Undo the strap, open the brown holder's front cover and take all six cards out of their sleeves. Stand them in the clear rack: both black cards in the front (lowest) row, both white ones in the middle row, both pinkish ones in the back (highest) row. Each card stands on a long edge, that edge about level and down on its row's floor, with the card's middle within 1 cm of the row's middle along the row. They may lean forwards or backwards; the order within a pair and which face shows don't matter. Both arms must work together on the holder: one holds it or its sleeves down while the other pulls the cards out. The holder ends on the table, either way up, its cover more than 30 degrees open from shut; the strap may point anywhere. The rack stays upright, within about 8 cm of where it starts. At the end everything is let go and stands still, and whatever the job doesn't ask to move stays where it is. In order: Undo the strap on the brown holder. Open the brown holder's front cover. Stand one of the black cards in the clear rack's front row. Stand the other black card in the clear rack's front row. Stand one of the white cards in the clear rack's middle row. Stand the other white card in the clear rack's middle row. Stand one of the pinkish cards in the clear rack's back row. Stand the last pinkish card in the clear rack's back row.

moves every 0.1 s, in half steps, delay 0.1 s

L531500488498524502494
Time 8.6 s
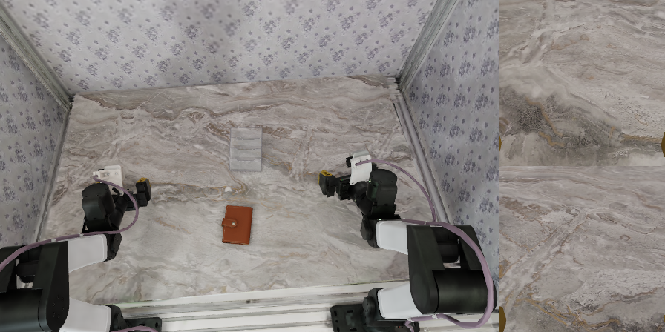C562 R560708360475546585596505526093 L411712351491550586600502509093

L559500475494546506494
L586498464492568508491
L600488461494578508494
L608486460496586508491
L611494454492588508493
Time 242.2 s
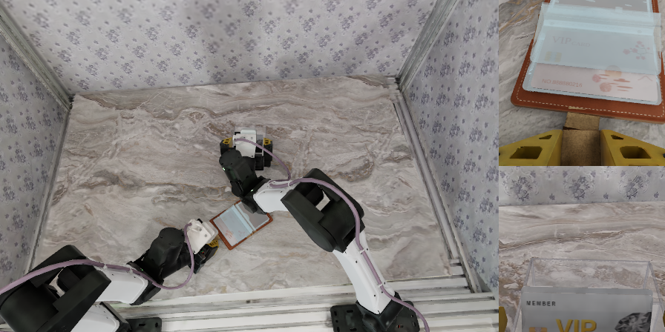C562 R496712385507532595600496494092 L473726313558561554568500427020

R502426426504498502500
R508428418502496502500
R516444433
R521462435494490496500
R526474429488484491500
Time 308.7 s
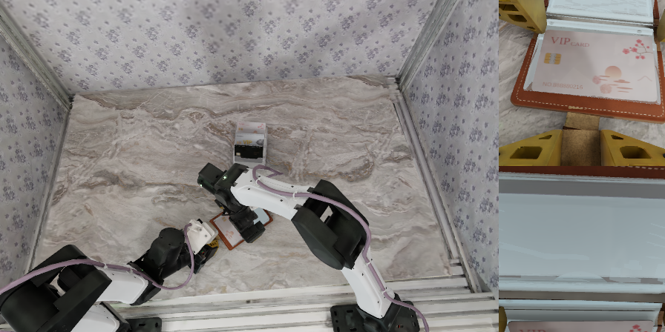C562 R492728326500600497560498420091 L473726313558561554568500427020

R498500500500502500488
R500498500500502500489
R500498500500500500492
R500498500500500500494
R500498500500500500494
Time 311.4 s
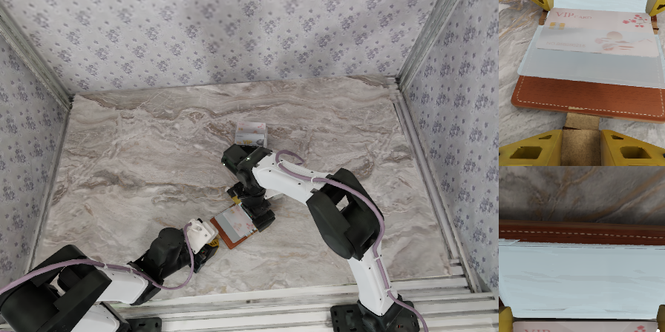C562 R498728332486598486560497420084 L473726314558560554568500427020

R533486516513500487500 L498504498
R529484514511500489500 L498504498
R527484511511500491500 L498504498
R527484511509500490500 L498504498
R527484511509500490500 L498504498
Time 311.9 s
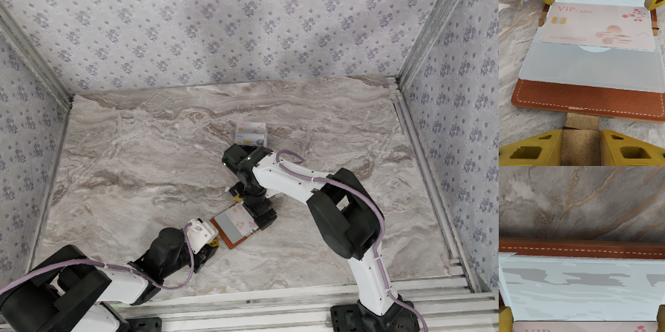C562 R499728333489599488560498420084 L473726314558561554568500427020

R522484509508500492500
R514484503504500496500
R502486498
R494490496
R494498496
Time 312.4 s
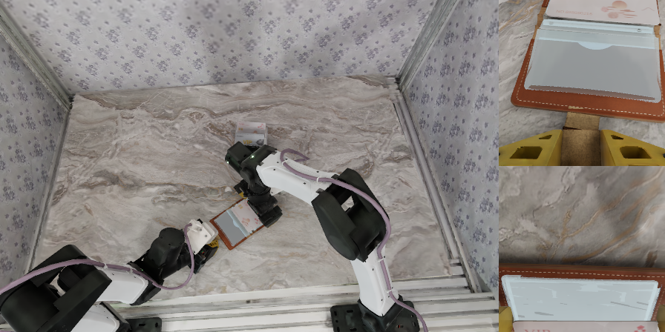C562 R503726335493599492560498420084 L473726313558561554568500427020

R494498498
R492498498
R492500498
R492500498
R492498500
R492500500
R494500500
R494500500
R496500502
R496500502
R496500502
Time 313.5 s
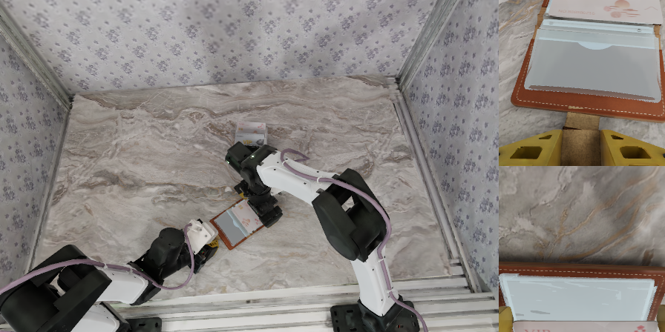C562 R503726334493599492560498420084 L473726313558561554568500427020

R496498502
hold
hold
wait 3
R510492509502500496500
R521484515504500494500
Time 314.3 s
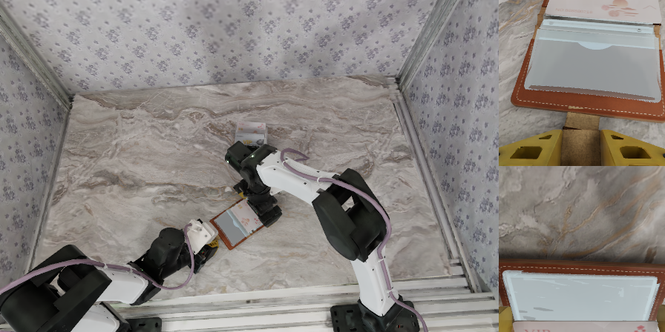C562 R502725335492599492560498420084 L473726313558561554568500427020

R535476524504500494500
R550474531504500492500
R554462535509490488500
R548452533515480485500
R529446528525466475500
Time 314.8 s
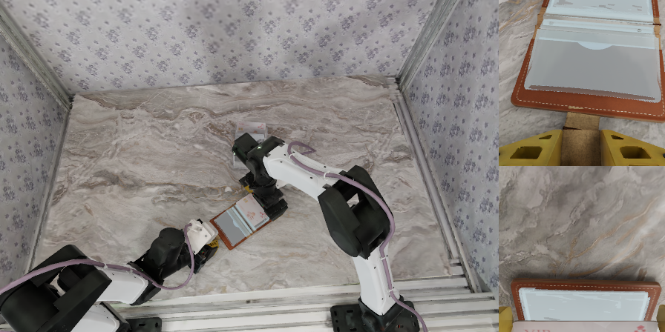C562 R507722340494600493561498421084 L473726313558561554568500427020

R517444525536458470500
R508452532546458464500
R496458534554456465500
R490460544560458465500
R485460555566460467500
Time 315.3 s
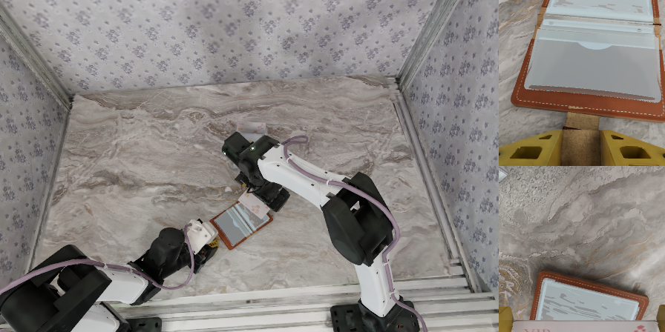C562 R507715343507599512577502436084 L473726313558561554568500427020

R485462561570462470500
R483464563572462470500
R479460565574462472500
R472452571575462474500
R468446570577462476500
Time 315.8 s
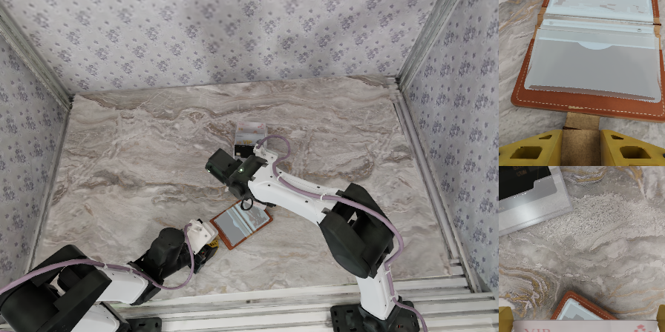C562 R504711349516588545592503460084 L473726313558561554568500427020

R466440570579462476500
R462436568579462478500
R458430568581462480500
R465432554565474489500
R474434541550488499500
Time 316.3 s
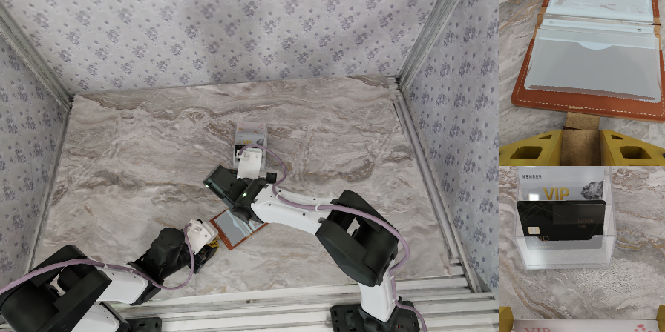C562 R499709358510563577599495491084 L473726313558561554568500427020

R480436529536498506500
R489448519528502505500
R495458512522504505500
R498464508520504507500
R498468506518504507500
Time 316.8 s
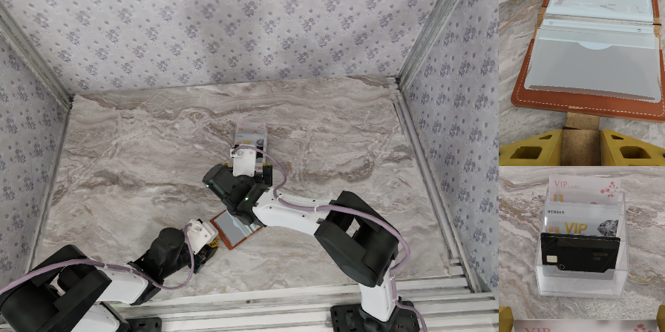C562 R497703361509555583600495493084 L473726313558561554568500427020

R496478506514504507500
R496486506510502507500
R496494504504502504500
hold
hold
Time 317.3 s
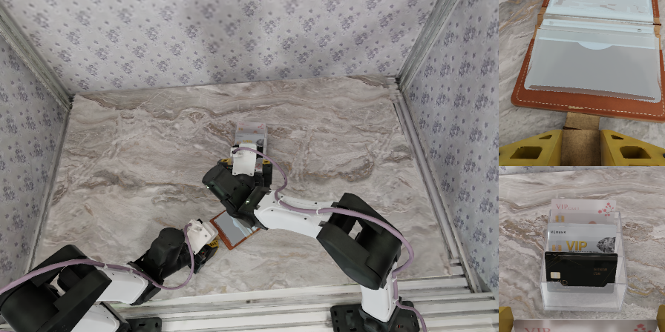C562 R496700362509549586600498491084 L473726313558561554568500427020

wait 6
R503496526502502504500
R505490552504504508500
R508484577505504510500
R509486591505504512500
R511500595503504510500
R505510590502502508500
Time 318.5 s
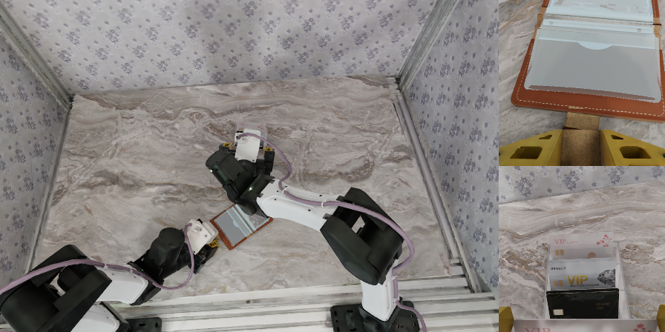C562 R498694371509546588599506487084 L473726313558561554568500427020

R501512588502500508500
R501508588503498510500
R503506590503500510500
R505506592503500510500
R503508592503500510500
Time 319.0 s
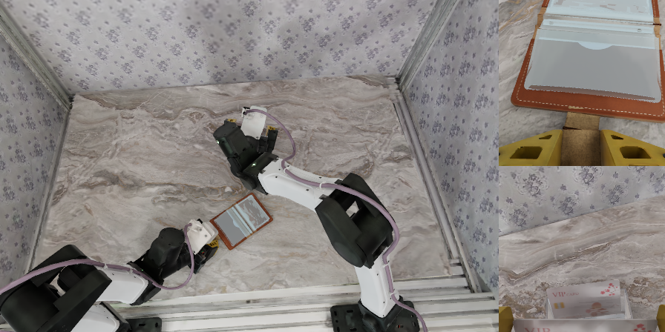C562 R500690387511543590597514482084 L473726313558561554568500427020

R505510590504498508500
R503520566502496506500
R499530548
R498538536498496502500
R495546526
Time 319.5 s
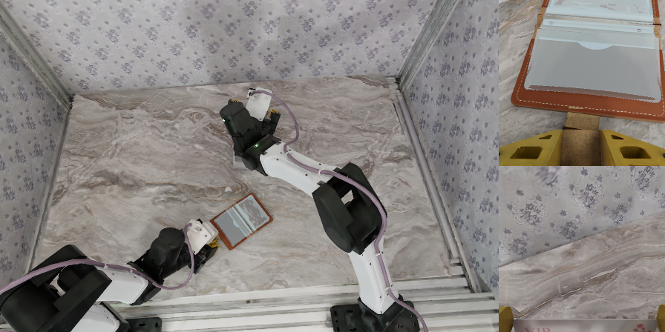C562 R502688398511540591596520480084 L473726313558561554568500427020

R497552520
R499558512
R502566508
R504568506
R504572502494496498500
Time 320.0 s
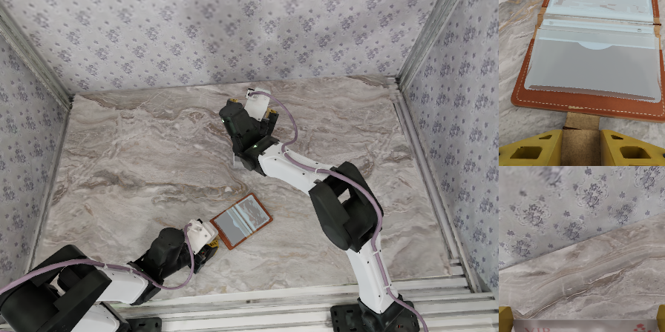C562 R501689399510539592596522480084 L473726313558561554568500427020

R506570502496496498500
R504564502496496498500
R506564502496496498500
R506562502496496498500
R508560502494496498500
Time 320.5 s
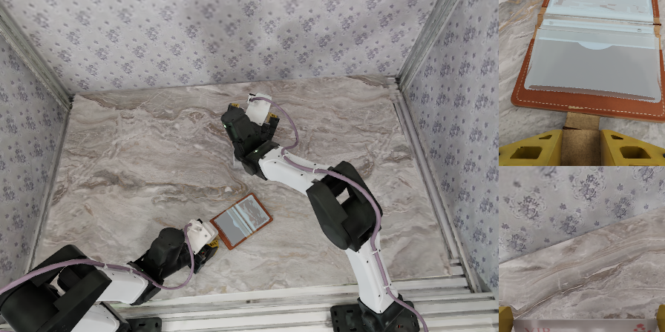C562 R502692398510539592596522480084 L473726313558561554568500427020

R510560503494496498500
R510560503494496498500
R510558503494496498500
R508552504494496498500
R506546506496496498500
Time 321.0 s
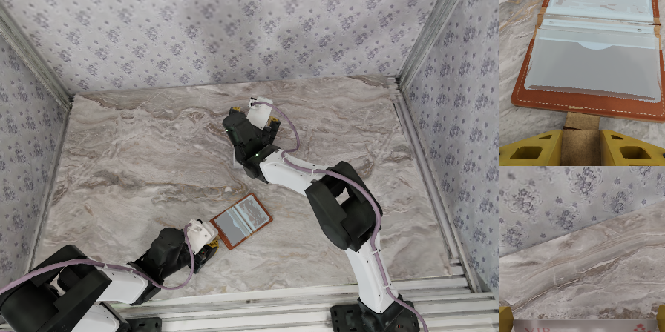C562 R502695397510539592596521480084 L473726313558561554568500427020

R506546506496496498500
R508548506494496498500
R508548504494496498500
R508544504494496496500
R506532504496496496500
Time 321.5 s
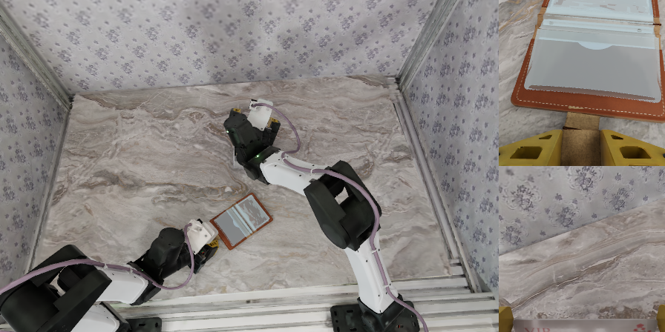C562 R503698398510540591596522481084 L473726313558561554568500427020

R502514504
R498498502
R498494502
hold
hold
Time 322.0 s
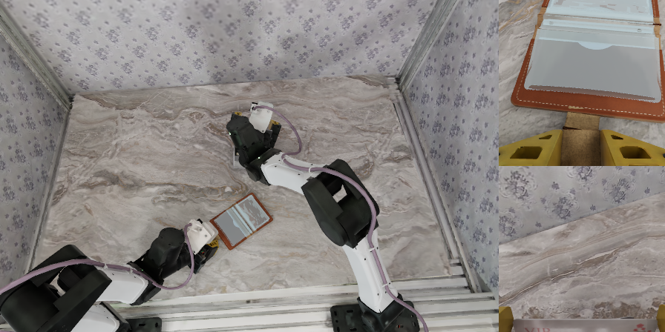C562 R503701398508540591596520482084 L473726313558561554568500427020

hold
R498504498498500496500
R494510496499498490500
R492516496497496486500
R488522493497496482500
R488522493497496480500
R488518493499496478500
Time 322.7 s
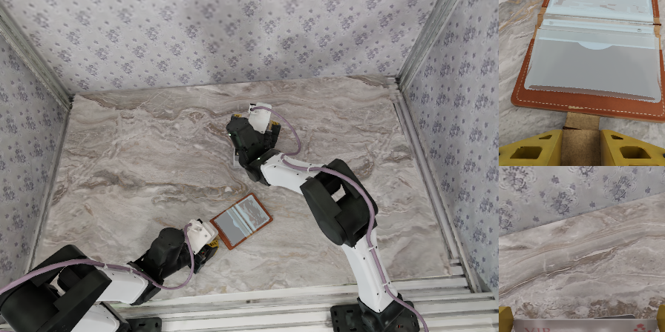C562 R503704398509541591598514484084 L473726313558561554568500427020

R488510495501496482500
R484506493501496482500
R482506493501496480500
R480506493501498482500
R484504493501500486500
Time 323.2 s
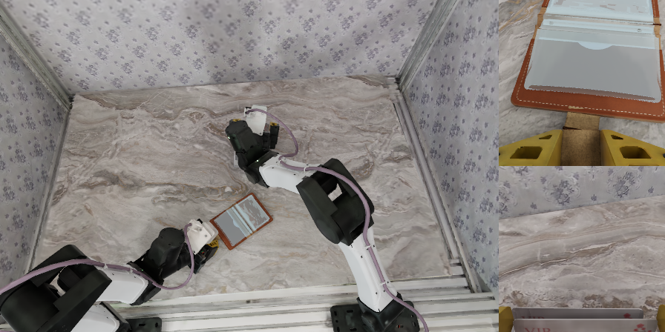C562 R502707398509542590599504488084 L473726313558561554568500427020

R486504493501500490500
R488502493
R488502495
R488502495
R490502495
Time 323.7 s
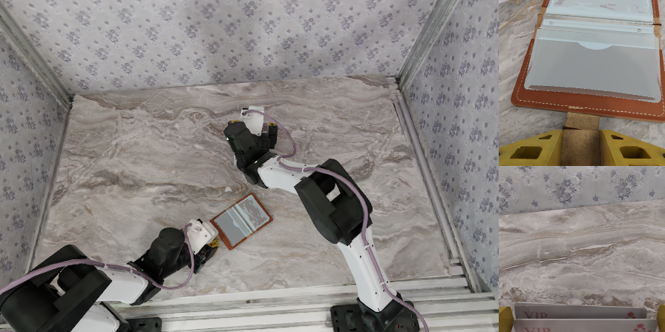C562 R502707398510541591599500489084 L473726313558561554568500427020

R490500495
R492502496
R492502496
R496502498
hold
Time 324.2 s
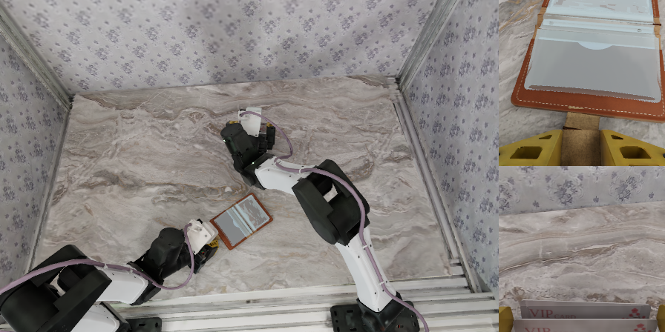C562 R500707397511540591599499488084 L473726313558561554568500427020

hold
hold
hold
R502502500498500500514 L500500500500500500526
R502502498498500500509 L500500500500500500526
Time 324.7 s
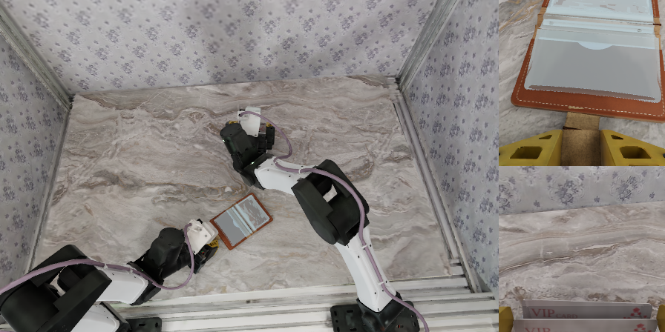C562 R500707397511540591599499488085 L473726313558561554568500427025

R502502500500500500507 L500500500500500500516
hold
hold
hold
R500482494 L496488496
R499468486 L494474494
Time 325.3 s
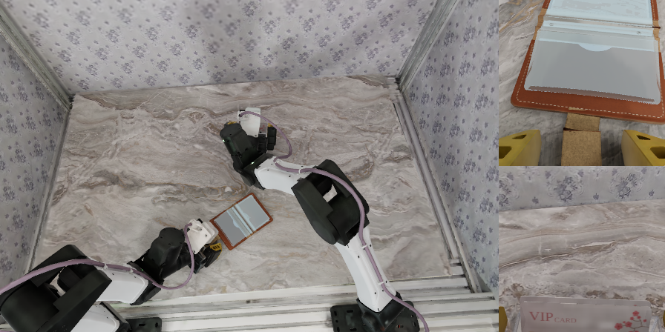C562 R500707397512541590599497488092 L473726313558561554568500427046

R496450466 L490460491
R495432446 L487460489
R496410422 L471462476494500506500
R499388410506504504500 L458462462490502507500
R505382404506506506500 L445454449489502509500
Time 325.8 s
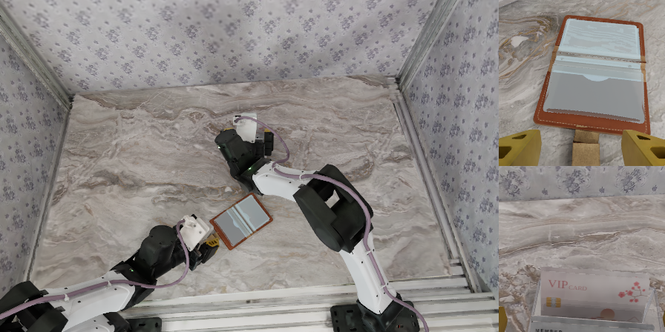C562 R497704389509543590600496491092 L472714314560555558569500428046

R509390400506508504500 L439454441487504511500
R520426429504510500500 L455486450483506515500
R526458457502510498500 L470522458479506517500
R533482482500510496500 L486548467477506517500
R533488490500510496500 L489544473481506515500
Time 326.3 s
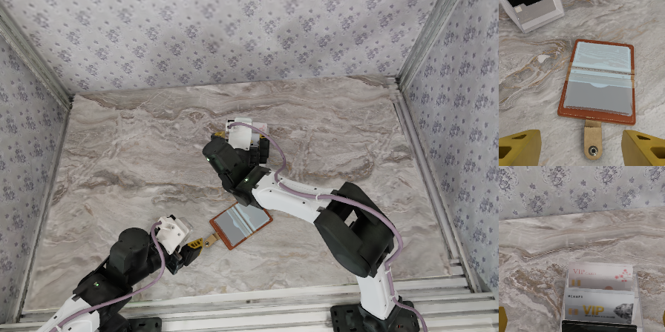C562 R494690376507541591600500492092 L464701309560553559570501428046

R528482491502508498500 L495526484489504509500
R526480493502508498500 L497518488494504508500
R522478495 L498510492496502504500
R516474499 L500506496
R508482498
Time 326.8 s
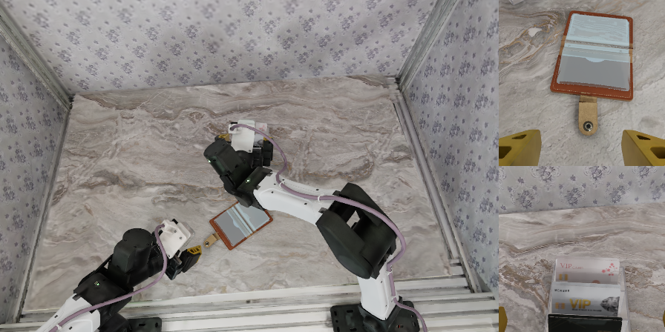C562 R497689375511541591599498489092 L463706306558560555569500427046

R504494500
R500506500
R500508500
R498506500
R498506500
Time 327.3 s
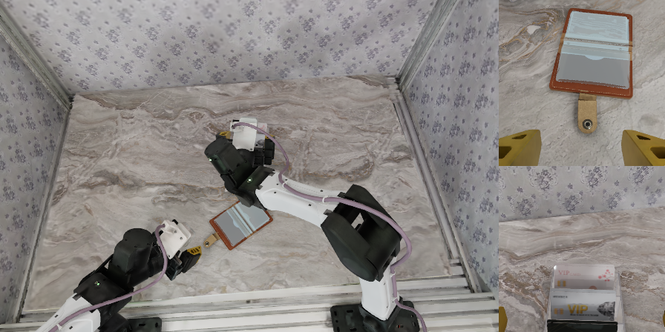C562 R497687375512540591599499488092 L463706306558561554569500427046

R498506500
R498506500
R498506502
R500504502
R498504500
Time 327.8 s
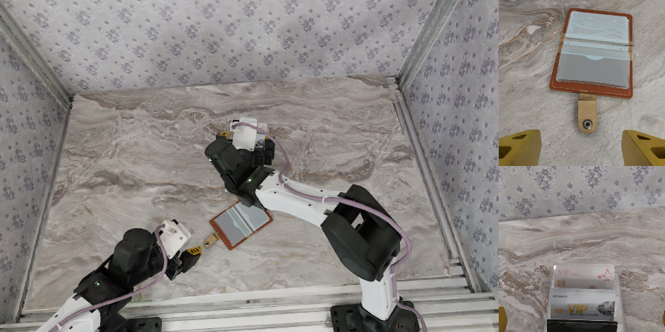C562 R497687375512540591599498488092 L463706306558561554569500427046

R498504500
R498504500
R500504502
R498504500
R498504500
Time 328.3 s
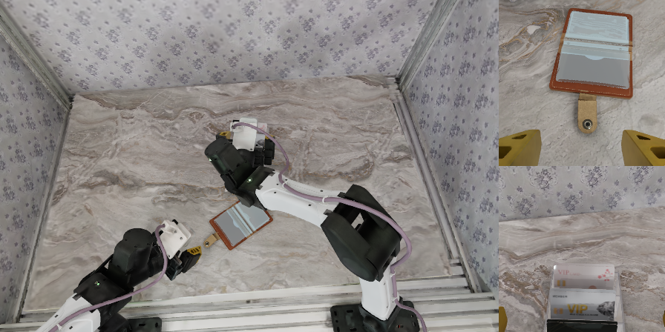C562 R497687375512540591599498488092 L463706306558561554569500427046

R498504500
R498504500
R498504500
R500504500
R500504502
done
